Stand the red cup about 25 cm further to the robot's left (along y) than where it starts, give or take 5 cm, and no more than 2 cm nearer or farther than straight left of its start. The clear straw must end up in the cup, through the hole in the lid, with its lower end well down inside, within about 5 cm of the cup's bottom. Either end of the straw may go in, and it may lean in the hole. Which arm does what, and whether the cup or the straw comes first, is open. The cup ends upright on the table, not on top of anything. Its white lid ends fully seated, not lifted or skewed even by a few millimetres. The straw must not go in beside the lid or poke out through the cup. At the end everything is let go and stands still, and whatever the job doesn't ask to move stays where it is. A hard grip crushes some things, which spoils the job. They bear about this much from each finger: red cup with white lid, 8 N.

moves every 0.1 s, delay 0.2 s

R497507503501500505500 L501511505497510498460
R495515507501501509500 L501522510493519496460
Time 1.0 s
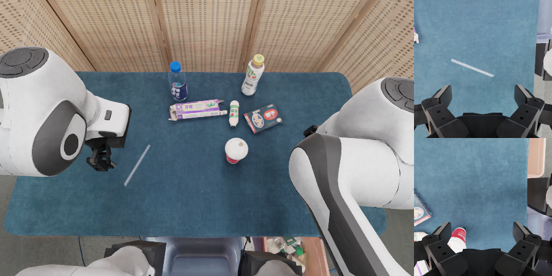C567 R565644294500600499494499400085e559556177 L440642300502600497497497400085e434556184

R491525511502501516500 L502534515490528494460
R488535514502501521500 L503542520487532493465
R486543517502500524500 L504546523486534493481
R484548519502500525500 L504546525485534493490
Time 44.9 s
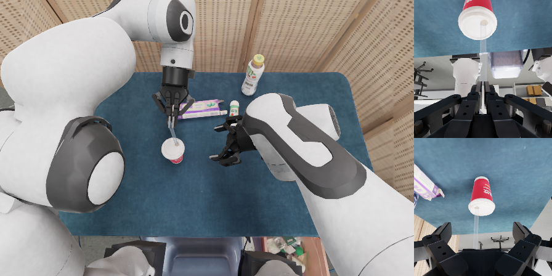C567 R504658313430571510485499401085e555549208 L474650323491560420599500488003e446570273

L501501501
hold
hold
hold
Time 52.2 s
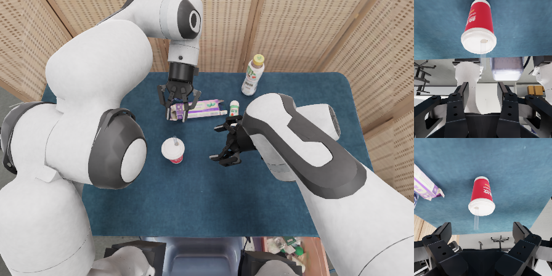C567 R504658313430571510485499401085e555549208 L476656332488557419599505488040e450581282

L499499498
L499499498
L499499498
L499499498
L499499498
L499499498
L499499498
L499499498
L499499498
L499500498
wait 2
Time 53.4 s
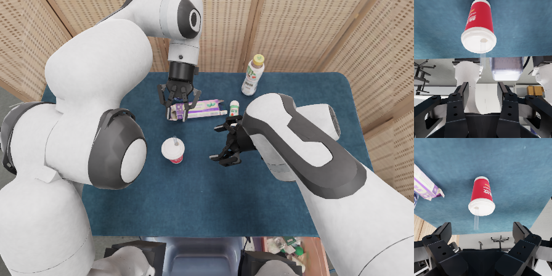C567 R504658313430571510485499401085e555549208 L476655332488558419599505489040e450580282

hold
hold
hold
hold
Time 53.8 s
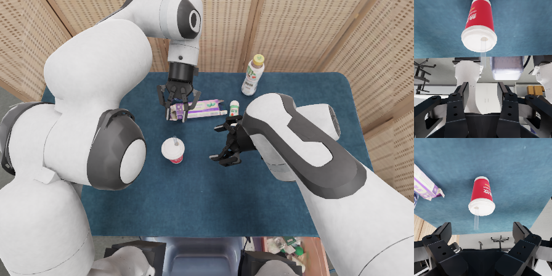C567 R504658313430571510485499401085e555549208 L476655331488557419599505488040e450580281

hold
hold
hold
hold
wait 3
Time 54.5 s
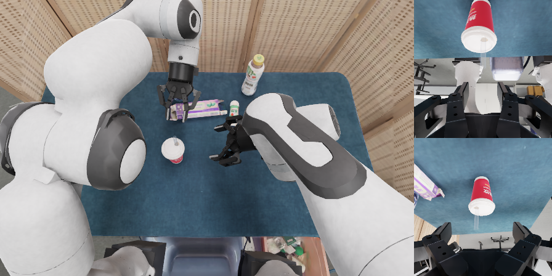C567 R504658313430571510485499401085e555549208 L476656331488558419599505489040e450580281

hold
hold
hold
hold
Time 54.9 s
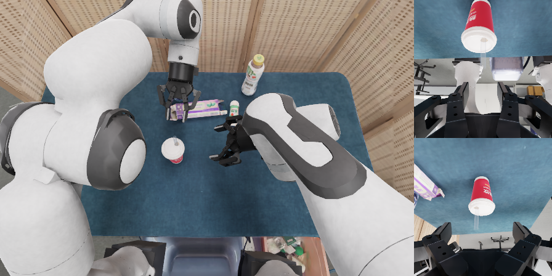C567 R504658313430571510485499401085e555549208 L476656331488558419599505489040e450580281

done
